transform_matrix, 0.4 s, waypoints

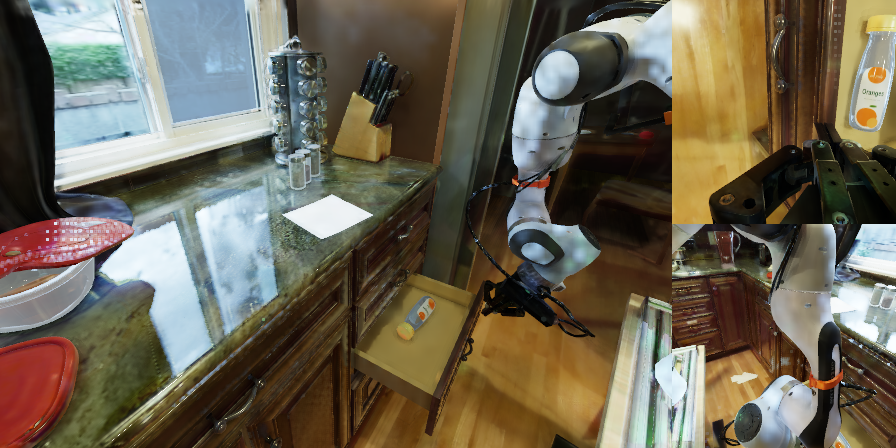R 362 -201 -337, 44 8 -90, 88 15 44, 5. Camera 205 604 338, 61 -63 -48, -72 -69 0
matrix: -0.167 0.884 0.437 0.362 0.986 0.146 0.081 -0.201 0.008 0.444 -0.896 -0.337; gripper: 0.005

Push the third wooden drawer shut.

matrix: -0.171 0.872 0.459 0.350 0.985 0.150 0.082 -0.215 0.002 0.466 -0.885 -0.389; gripper: 0.000
